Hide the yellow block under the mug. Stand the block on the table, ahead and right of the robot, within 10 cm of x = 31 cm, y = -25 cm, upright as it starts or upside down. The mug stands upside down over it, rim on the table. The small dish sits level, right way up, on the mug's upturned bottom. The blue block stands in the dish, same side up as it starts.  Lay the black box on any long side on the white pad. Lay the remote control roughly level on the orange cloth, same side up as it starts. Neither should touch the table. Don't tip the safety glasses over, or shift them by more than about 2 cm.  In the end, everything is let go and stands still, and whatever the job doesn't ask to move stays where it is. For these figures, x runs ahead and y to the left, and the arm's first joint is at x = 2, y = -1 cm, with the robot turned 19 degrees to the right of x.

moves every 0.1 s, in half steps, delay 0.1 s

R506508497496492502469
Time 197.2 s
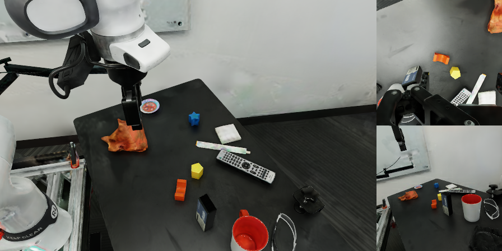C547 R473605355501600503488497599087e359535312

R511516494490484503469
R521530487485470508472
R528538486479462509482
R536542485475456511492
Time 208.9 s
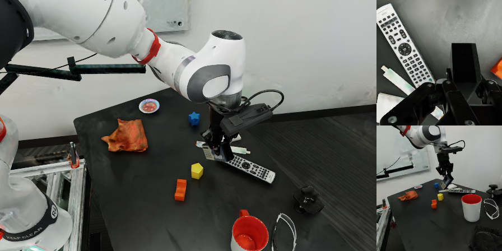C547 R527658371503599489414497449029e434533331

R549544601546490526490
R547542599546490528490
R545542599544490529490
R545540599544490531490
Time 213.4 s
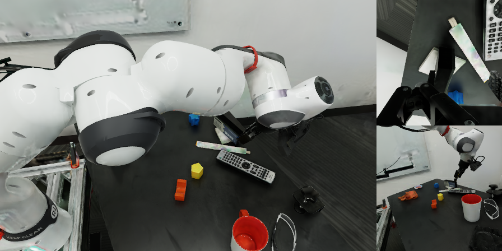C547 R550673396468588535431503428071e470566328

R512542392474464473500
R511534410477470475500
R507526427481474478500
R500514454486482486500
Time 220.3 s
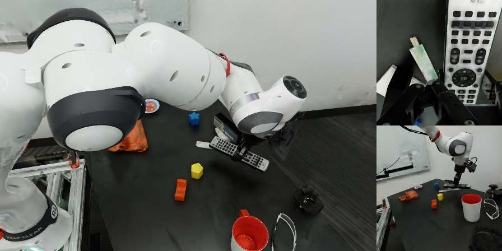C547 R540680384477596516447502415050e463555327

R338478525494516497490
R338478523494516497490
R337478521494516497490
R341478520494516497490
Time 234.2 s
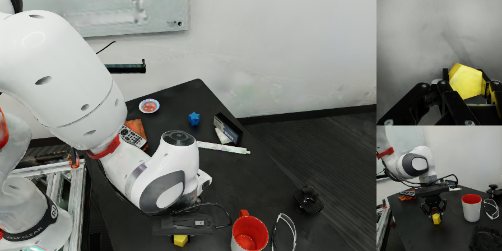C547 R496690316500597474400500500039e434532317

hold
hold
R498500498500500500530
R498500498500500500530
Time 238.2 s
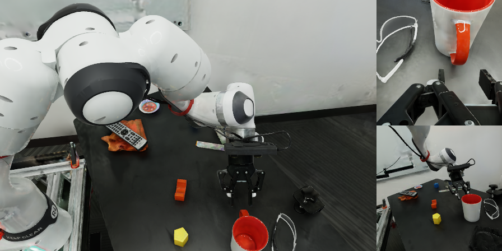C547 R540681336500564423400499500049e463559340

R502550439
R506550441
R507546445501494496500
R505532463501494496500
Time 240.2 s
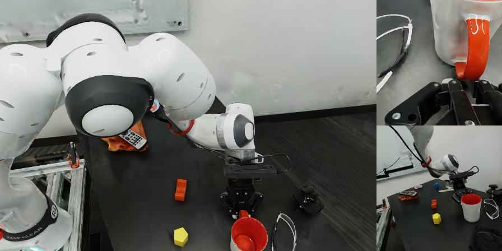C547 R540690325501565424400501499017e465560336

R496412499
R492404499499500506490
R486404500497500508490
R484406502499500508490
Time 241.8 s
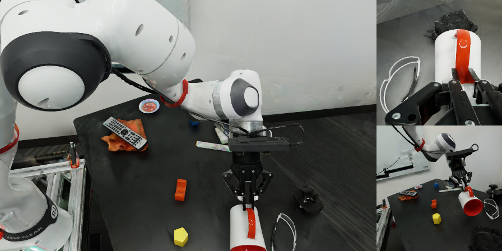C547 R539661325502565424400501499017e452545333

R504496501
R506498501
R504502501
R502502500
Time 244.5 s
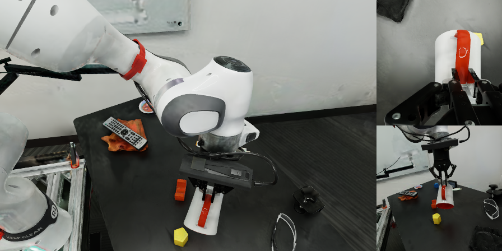C547 R512650327493598480403498526017e415526323

R457486495522508485490
R463490497520508485490
R469490496519506488490
R475490497517506488490
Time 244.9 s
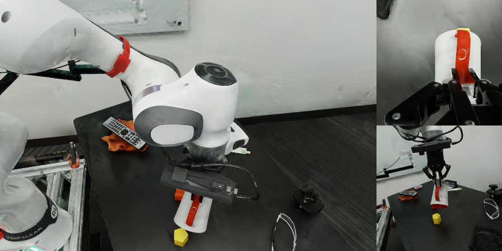C547 R506649327495599491405497530017e406524322

R479490497515506488490
R482490498514506486490
R482492498514504486490
R484492500513504488490
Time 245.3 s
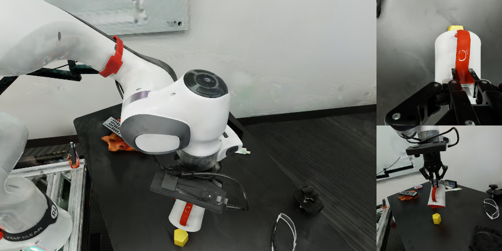C547 R503649326495600498405496532017e402524322

R488492500509504489490
R494490501505502489490
R500490502503502490490
R502492502503502490490
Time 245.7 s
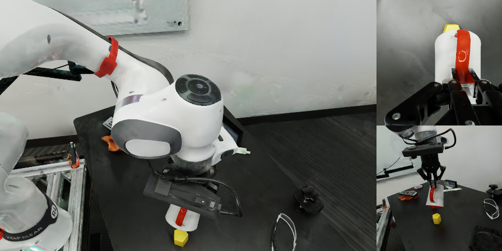C547 R501649326496600501406496533017e400524322

R502492500503502490490
R502494500503502490490
R500494500503502492490
R498494500501500494490
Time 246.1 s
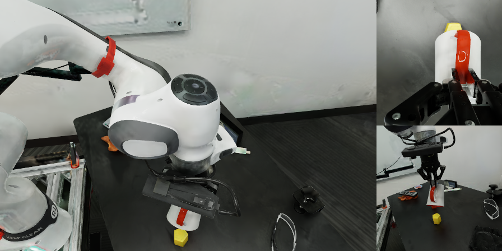C547 R501648326499600502406498533017e398524322

R498496500
hold
hold
hold
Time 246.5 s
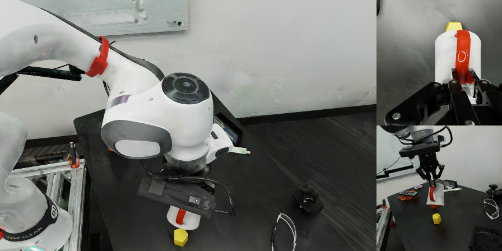C547 R500647326501600502406500533017e396524321

R504502499
R504502499
R504502499
R504502499
R504502499
R500518488
R495534474
R495560476
R493578481
R496578488
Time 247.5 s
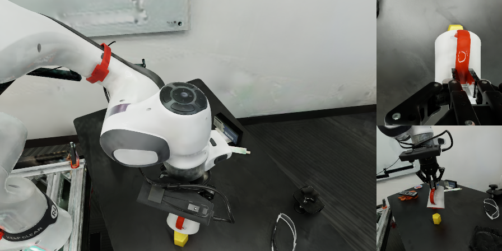C547 R500652324502600503406501533017e398524321

R497570492
R498548488504500499490
R498532482510500497490
R495516476516500496490
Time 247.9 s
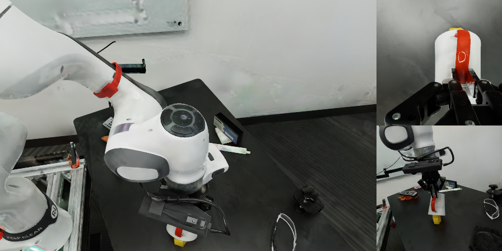C547 R500661324502600504406500533017e405524320

R490508473519500493490
R488508473521500493490
R485508476521500491490
R483508480521498491490
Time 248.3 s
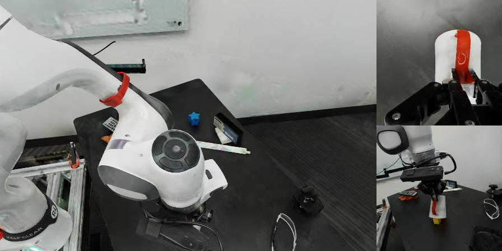C547 R500663319505599515406499534017e406524319

R482508482521498491490
R482508484519498493490
R482508484519498493490
R484510486521498493490
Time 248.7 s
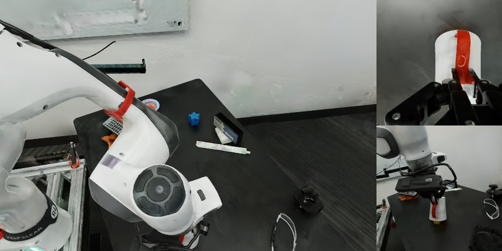C547 R498664315509596526406500534017e406524316

R484510488523498493490
R484512488524498495490
R487512490524498495490
R487512492526498495490
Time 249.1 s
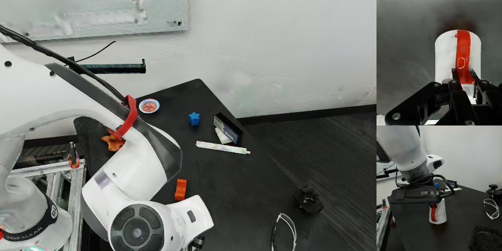C547 R497665311515592535406502535017e406524314

R489512491526496497490
R493514491526496497490
R497514490526496497490
R496516486524496497490
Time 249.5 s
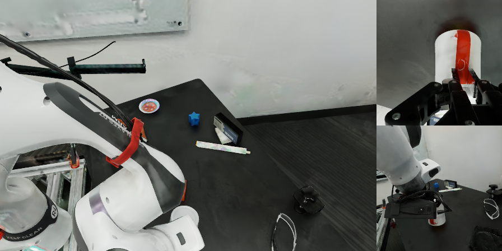C547 R494667309518587545406502535017e409525312

R496518486522498497490
R496518486520498497490
R499514490514498500490
R499514492510498501490
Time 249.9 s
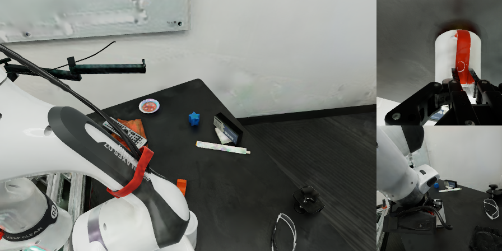C547 R494669306521582553406502535017e413526311

R497516492510498503490
R497518490510498503490
R494520489510498503490
R495518491508498503490
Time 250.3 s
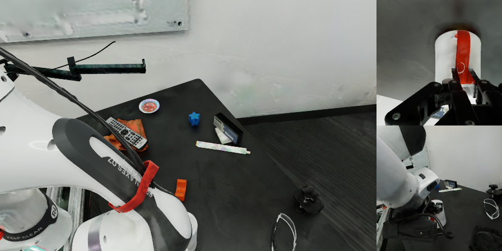C547 R494670305522580555406502534017e416526310

R495516495506498503490
R496512497504498503490
R496510501504498503490
R496510501504498503490
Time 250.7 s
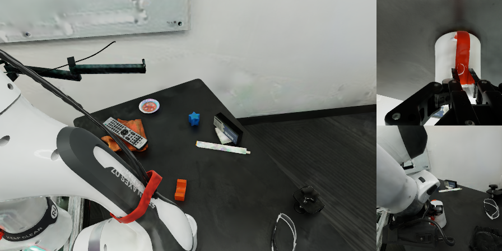C547 R493671304522580556406502534017e418527310

R496510501504500503490
R496510502504500503490
R496508502
R497508504
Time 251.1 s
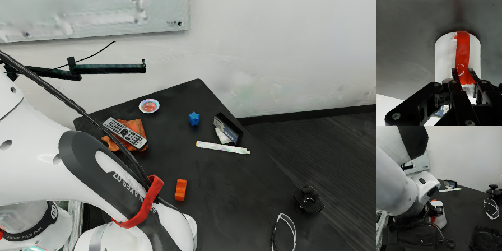C547 R493671303522579558406501534017e419527310

R497506504
R497506506
R497504506
R497504506
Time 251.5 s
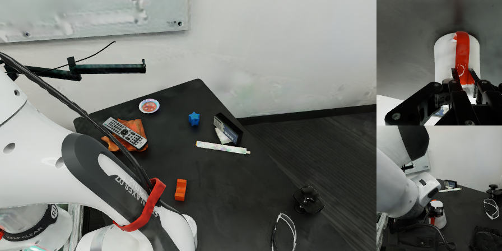C547 R493672303521578558406500534017e420527309

R497504506
R497504504
R496504502
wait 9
R498502500500500502525
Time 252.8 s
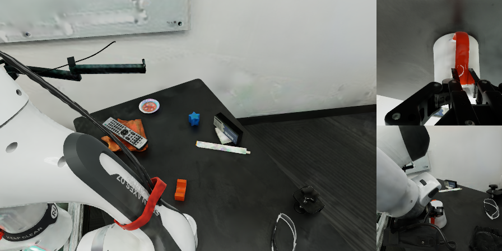C547 R493672304521578558406500534017e420527309

R498502500500500502525
R498502500500500502525
R502496498500500500516
R505464491500502498507
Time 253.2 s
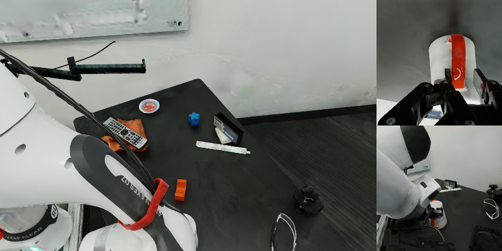C547 R492674305519579559406498533038e421528309

R506436485
R504406483
R498382484
R491390527501504504475
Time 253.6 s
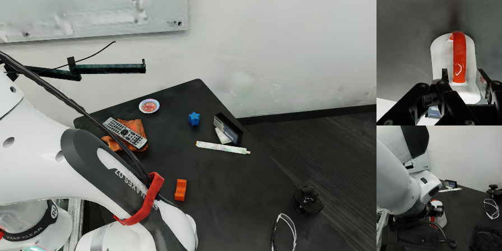C547 R493669303518580558406498533041e417527310

R483408569502506512475
R471440617501506520479
R465464648499504526488
R462482658496506529500
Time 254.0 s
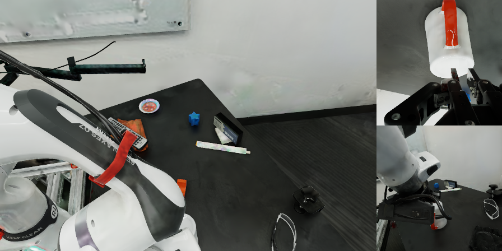C547 R492658312515580558407491535017e404524312

R463492654494506529500
R467498647492508529500
R470502645494510529500
R476508642495512527500
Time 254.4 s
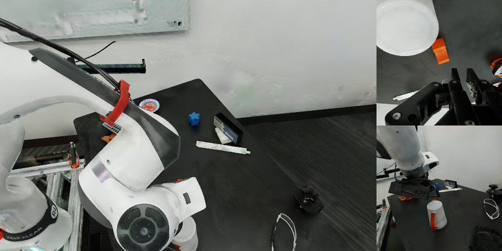C547 R487658337501582557410476536016e401524316

R478514642495512527500
R480526640496510529500
R481534638496510529500
R488540639496510531500
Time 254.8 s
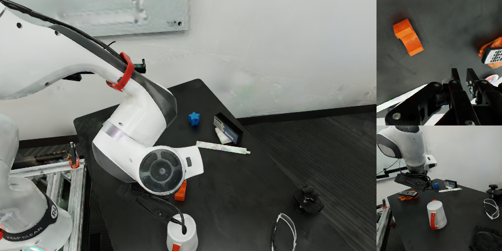C547 R482660360491582556416463540016e404524320

R494542640494510531500
R498544641494510531500
R501544645496510531500
R501544647496510531500
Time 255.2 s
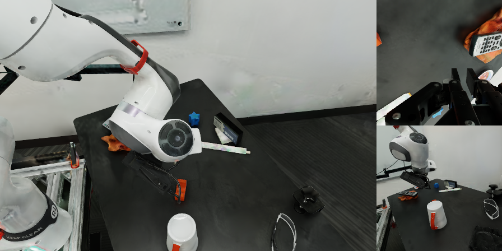C547 R478666381479581555424451543016e414526326

R501546647496510531500
R501546647496510531500
R501548649496510529500
R501546651496510531500
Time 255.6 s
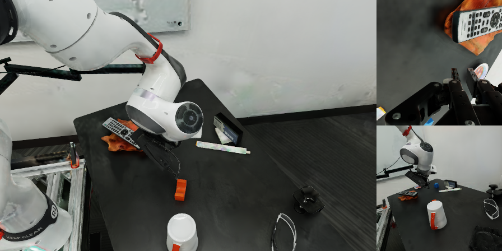C547 R474672403468577555435440546016e427530335

R501546651496510531500
R501546651496508531500
R499544649496508531500
R500538629497508527500
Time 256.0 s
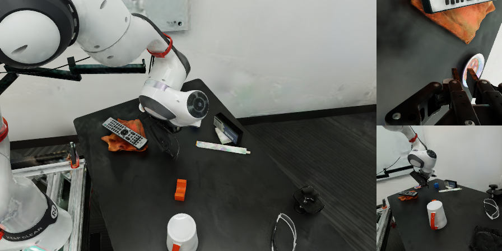C547 R472678424459573555446432550016e439538344

R504530608499506522500
R509516567498504516500
R511504537499504510500
R512496517499502506500
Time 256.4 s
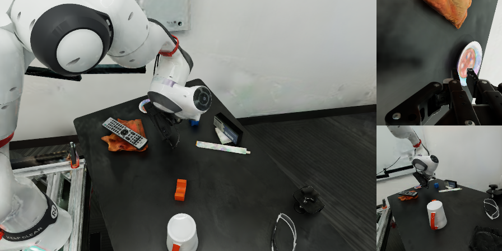C547 R471684439453569556454428551016e446547352

R509490507
R506488503
R506488501
R504492499
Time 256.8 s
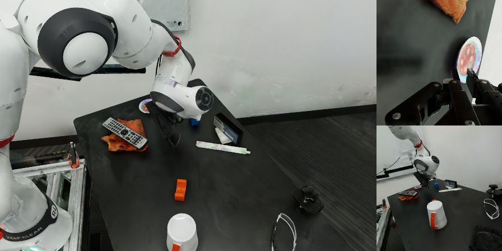C547 R471684441453568556456427552016e447548353

R503496496
R501498494
R499500494
hold
